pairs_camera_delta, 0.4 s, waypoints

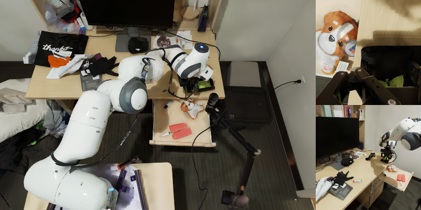R 203 -111 1224, 1 44 90, -17 -88 43, 64. Camera 1080, 0 -45 -89

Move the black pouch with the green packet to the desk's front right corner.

position x=-1 y=-2 z=+20 rotation rx=-1.0 ry=-0.5 rz=-0.2 grip=-40
